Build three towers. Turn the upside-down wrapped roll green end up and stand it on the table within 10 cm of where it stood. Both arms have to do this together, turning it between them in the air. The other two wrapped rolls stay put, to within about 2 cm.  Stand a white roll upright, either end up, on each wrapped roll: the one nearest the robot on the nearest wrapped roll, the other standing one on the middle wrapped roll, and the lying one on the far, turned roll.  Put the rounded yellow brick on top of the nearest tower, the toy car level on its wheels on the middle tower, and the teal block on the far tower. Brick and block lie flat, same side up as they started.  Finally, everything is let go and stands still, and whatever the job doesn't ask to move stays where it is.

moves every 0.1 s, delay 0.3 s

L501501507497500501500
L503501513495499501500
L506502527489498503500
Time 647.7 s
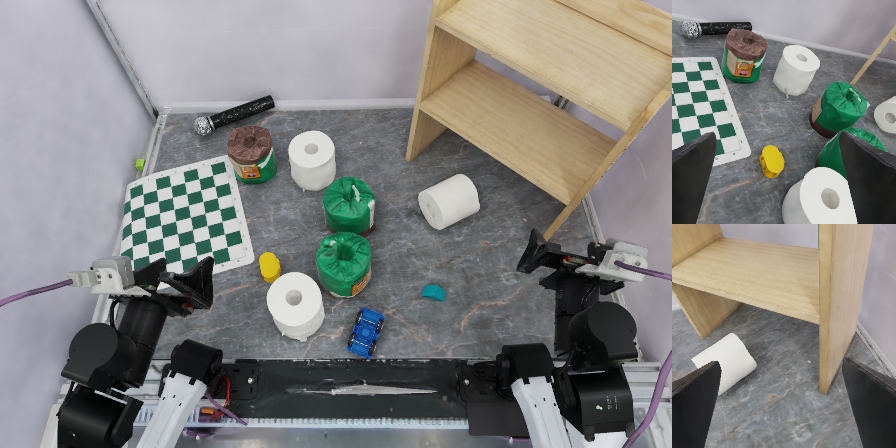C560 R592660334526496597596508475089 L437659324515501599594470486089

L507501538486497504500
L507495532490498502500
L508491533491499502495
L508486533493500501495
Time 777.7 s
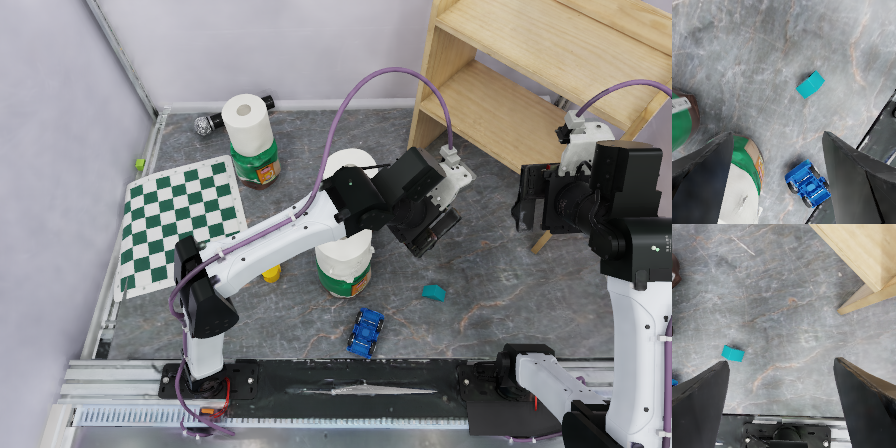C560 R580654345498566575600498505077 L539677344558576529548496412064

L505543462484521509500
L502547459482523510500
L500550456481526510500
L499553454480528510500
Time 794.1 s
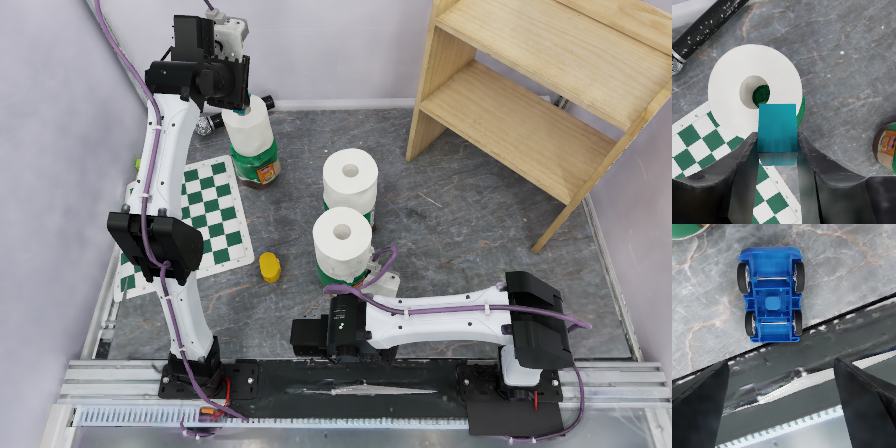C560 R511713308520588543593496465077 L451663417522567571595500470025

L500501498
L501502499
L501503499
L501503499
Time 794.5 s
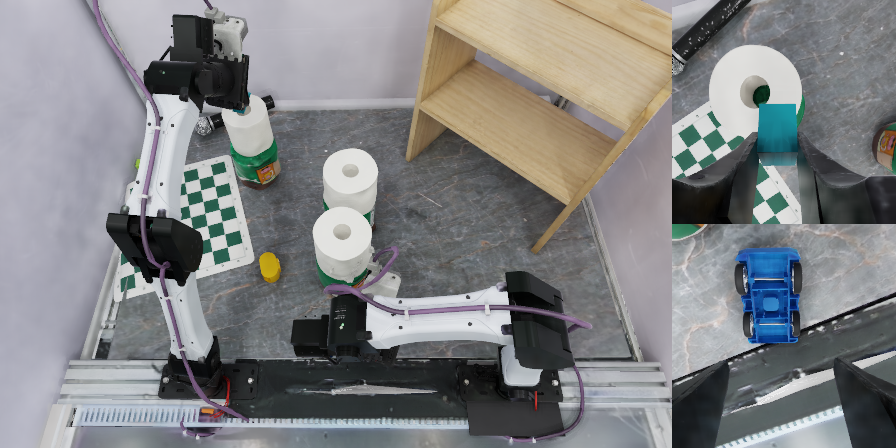C560 R511713308520588543593496465077 L451662417522566572595500470025

L500503499
L500503499
L500503499
L500503499
L500503499
L500503500
L500505502
L501507504
L501509506
L501509506
L501511508498500500490
L502512510
L502514512
L503516514498500501490
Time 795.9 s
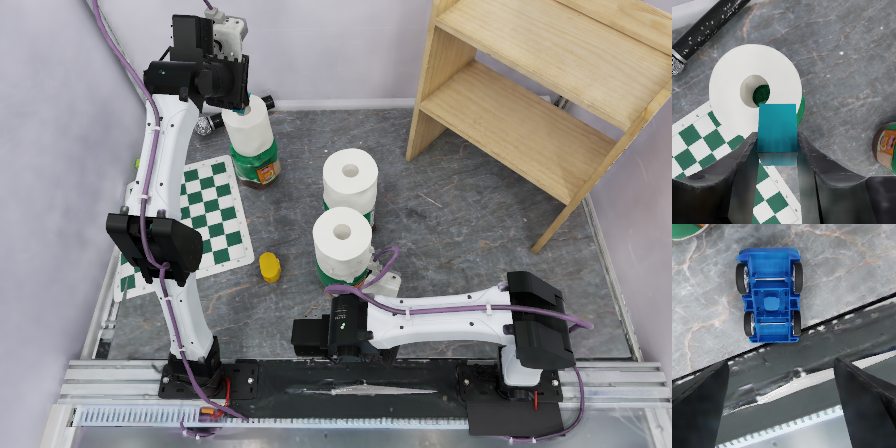C560 R511713308520588543594496465077 L451662417522566572595500470025

L503518516
L503518517497500501490
L503517517
L503514516
L502516513
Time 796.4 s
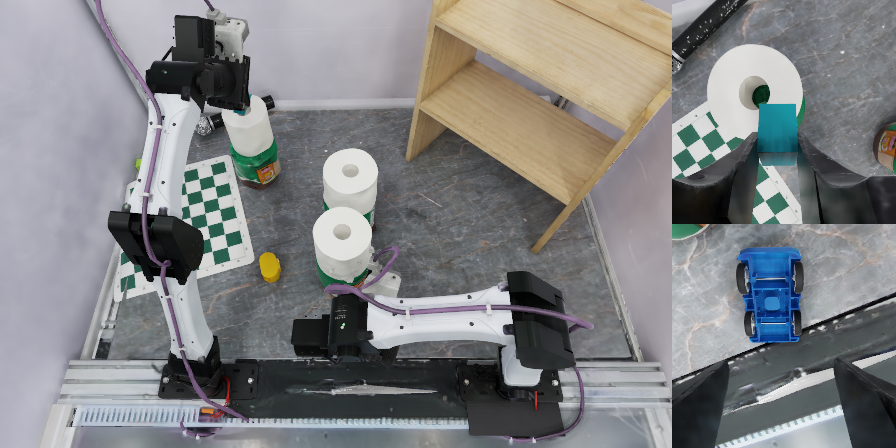C560 R511713308520588543594497465077 L451664418522567571595500470025

L503516513
L503516514
L504517515498500501490
L504517516
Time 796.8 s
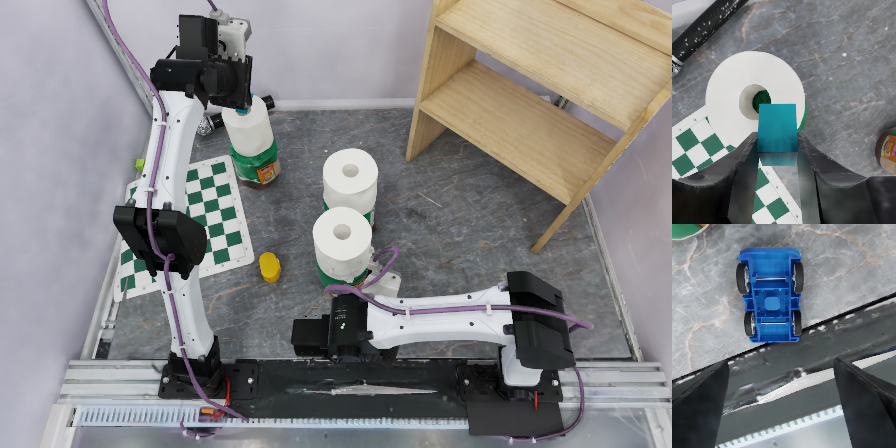C560 R511713308520588543594497465077 L451666420522568570595500470025

L504517517
L504518515
L503515514498500501490
L503515514
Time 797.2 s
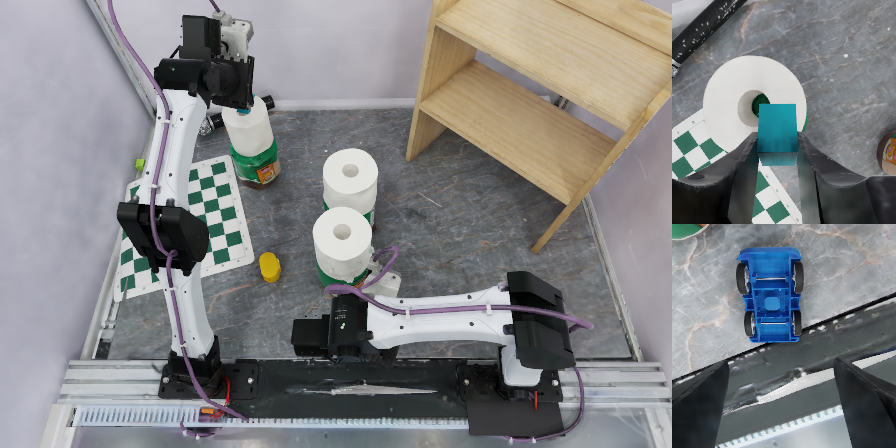C560 R511713308520588543594497465077 L451669422522569569595500470025

L503516513
L502521509
L503523509
L503523510
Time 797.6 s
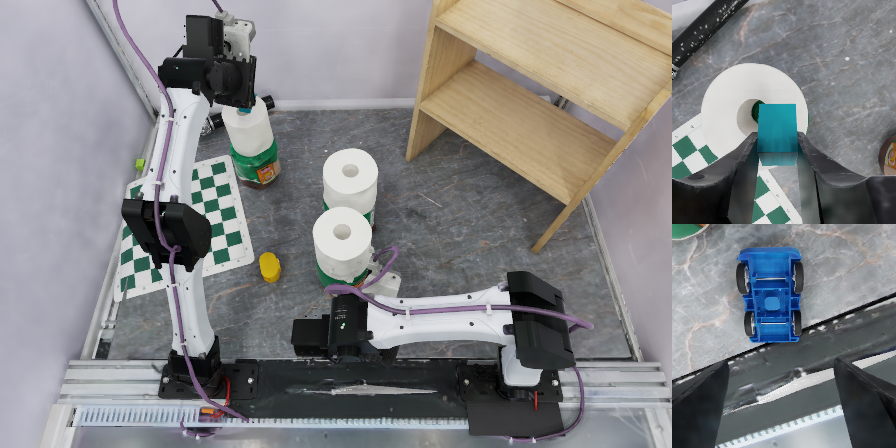C560 R511713308520588543594497465077 L452670424522569569595500470025

L503514510
L502509510
L502508509
L502511507
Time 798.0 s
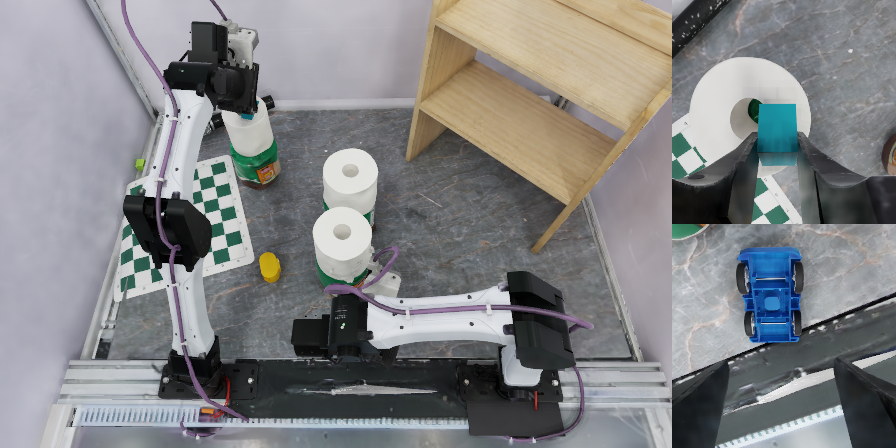C560 R511713308520588543594497465077 L452675424522572566595499470025

L502508506
L502502506503499500490
L501503505
L501505505
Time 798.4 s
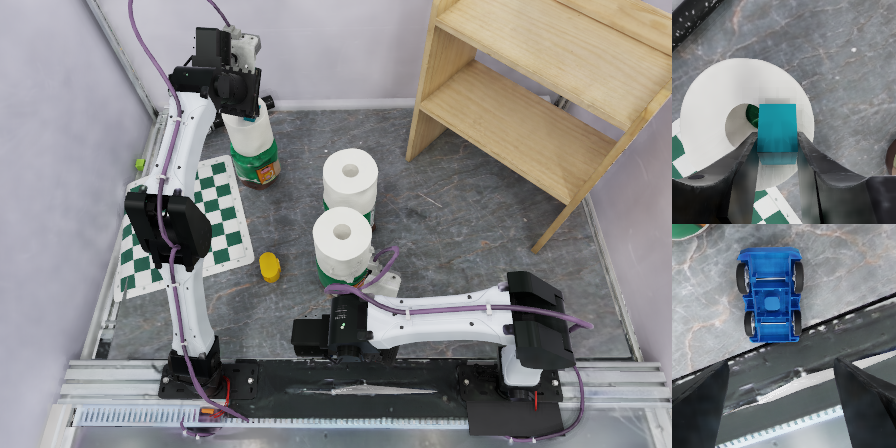C560 R511713308520588543594497465077 L452679425522572566595499470025

L501505504
L500500500500500500490
hold
hold
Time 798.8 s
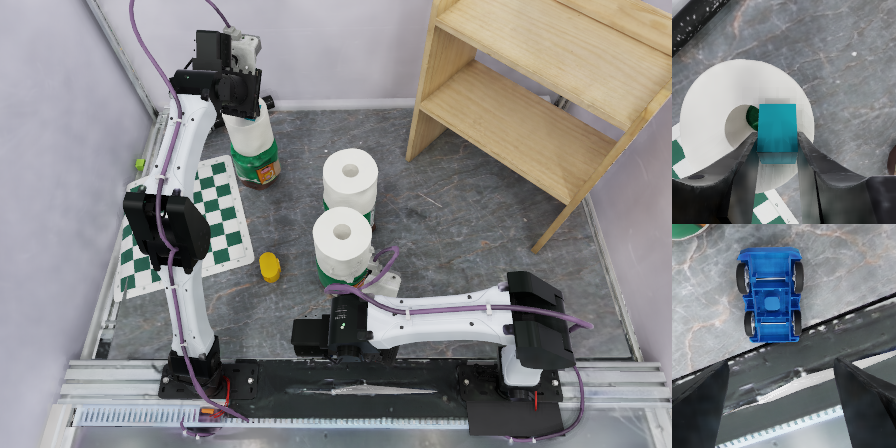C560 R511713308520588543594497465077 L452680426522570567595499470025

hold
R500504502501500499500 L500500500500500500520
R499508504 L500500500500500500520
R499518508503500498500 L500500500500500500524
R498526511505499498500 L500500500500500500507
R497534512505499498500 L500496499500500500509
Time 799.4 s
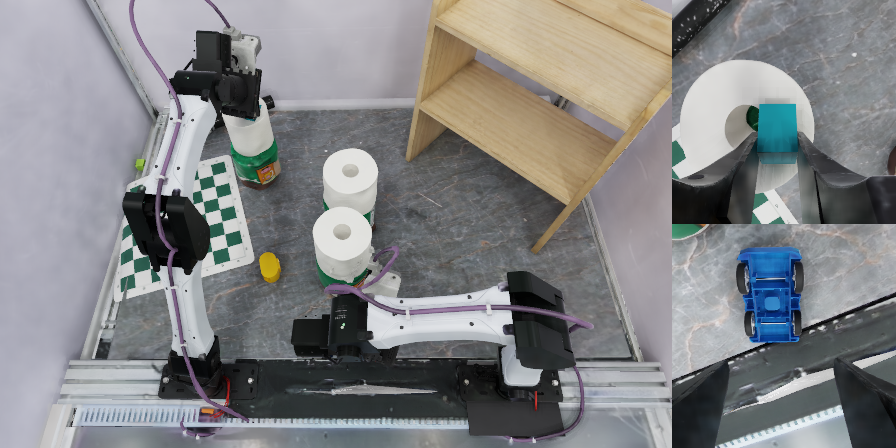C560 R511713308520588543594497465077 L452680426522570567595499470034

R496537512505499498500 L499492497501500500506
R494535510504499499500 L498482493502500499510
R494533508503499500500 L497474490504500499506
R495525507 L496464484505499499508
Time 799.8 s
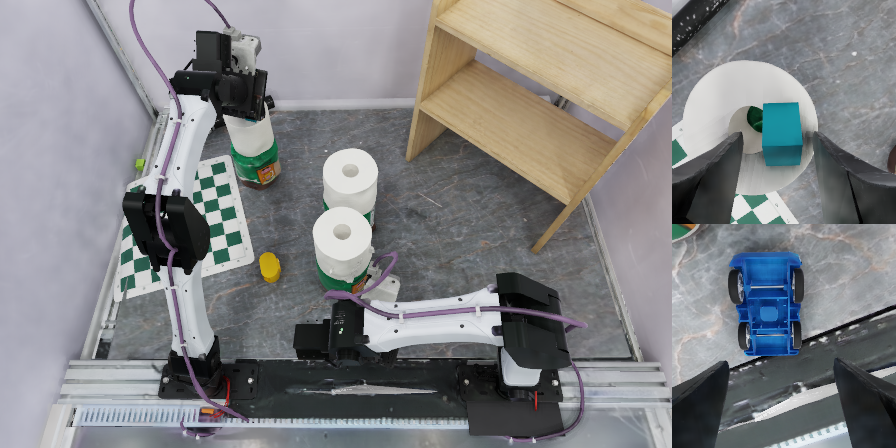C560 R512720308521587545594496465077 L452679425522571567595499470052

R496519507 L496456481507499498500
R496511507 L497461473506497498506
R497507507 L497472467505495499500
R499505507 L497490459502492499505
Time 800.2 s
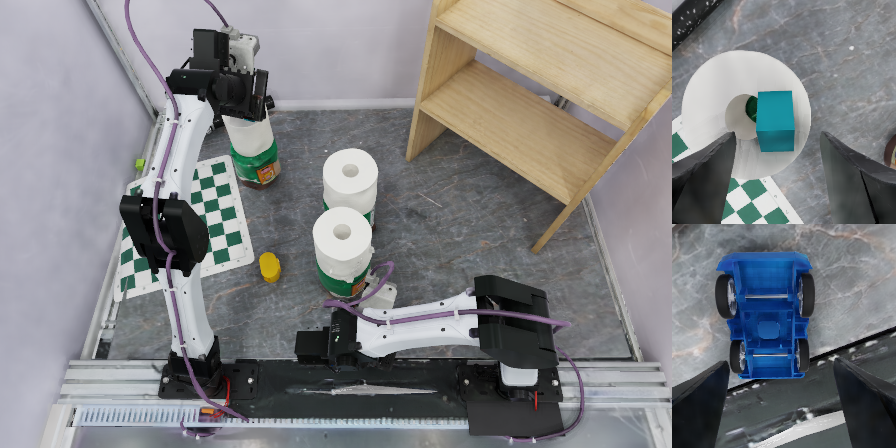C560 R512728309521586546594496465077 L452676422522571567595499470062

R501505506502500498500 L496501459502489500500
R502505506502500497500 L499503472504490500500
R502505506502500497500 L499504475506489500500
R502504506502500498500 L498505476507488500500
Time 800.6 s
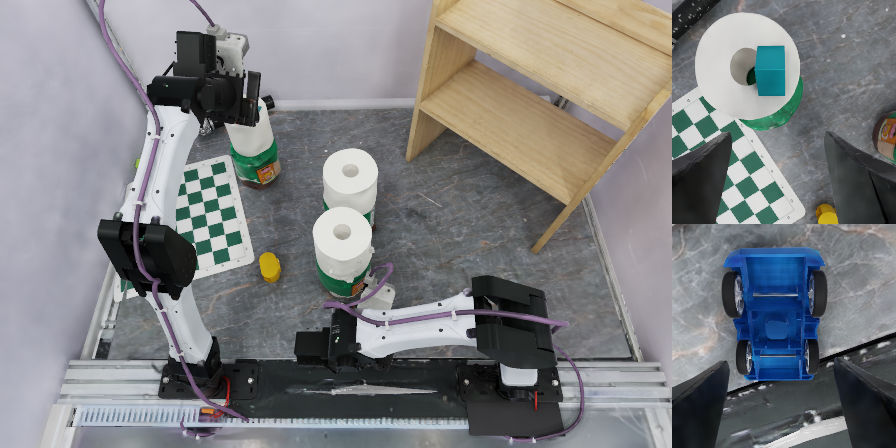C560 R510729309519587546594498465077 L450668407519570569596500473068

R501501505 L497508475506488500500
R500499504501500500460 L497507473507488500500
R501499502500500500460 L497508474508488499500
R500499500500500500460 L496513473507487499500
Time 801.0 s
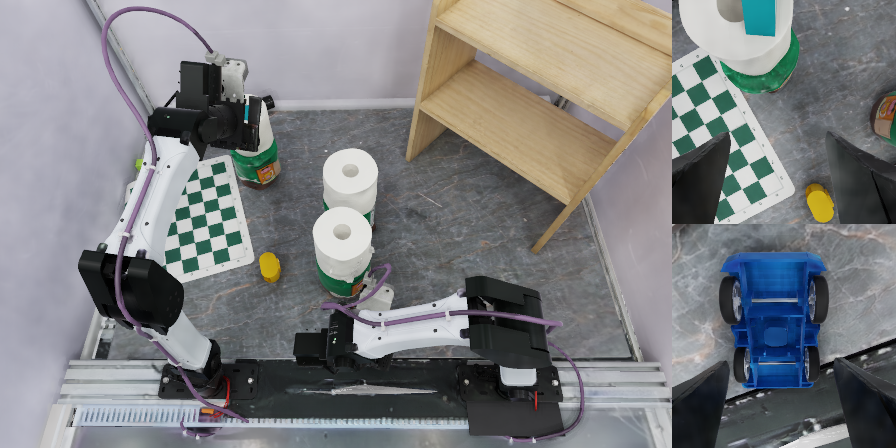C560 R511731310521586547594496466077 L450671397514569571598501479068

R500500500500500500460 L497517472507487499491
R500500499500500500460 L498518474507487499491
R500500499500500500460 L498521474507486500493
L499522475507486499500
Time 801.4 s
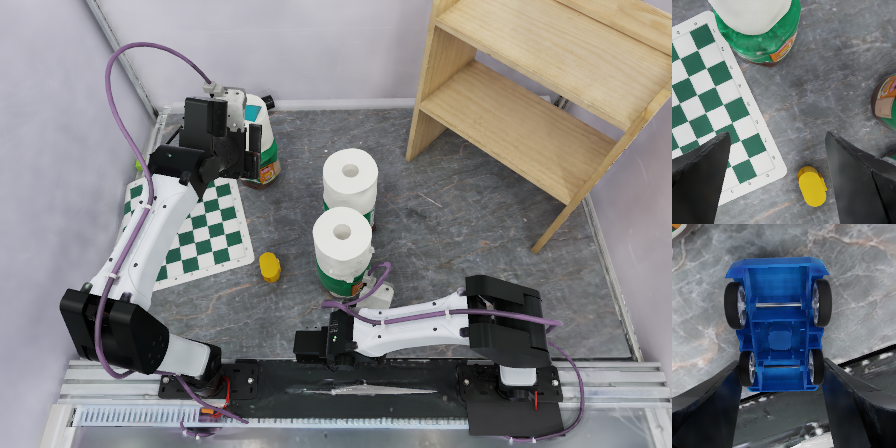C560 R511731311521585548594497466056 L450676383508567574599502487067

L499525476507485499500
L499526477506485499500
L500528479506485499500
L501529480506485499500
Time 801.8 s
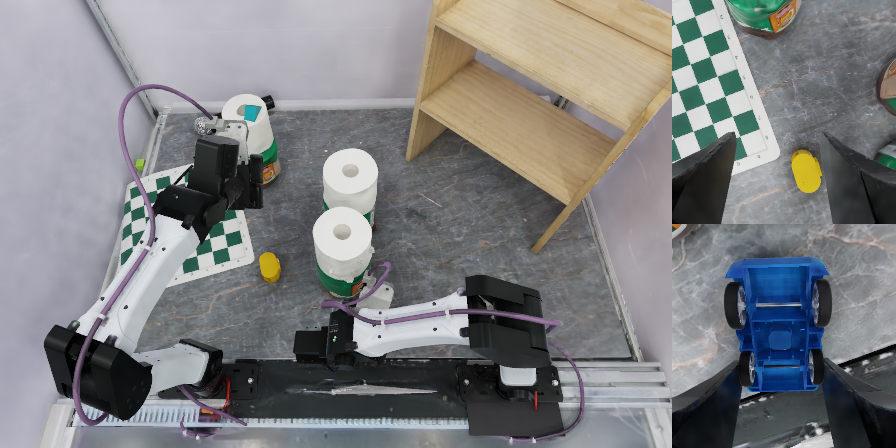C560 R511731311521585548594497466056 L451683372503565576600503493060

L502531480506484498500
L504531480506484498507
L505531480507484498507
L505530481507484499506
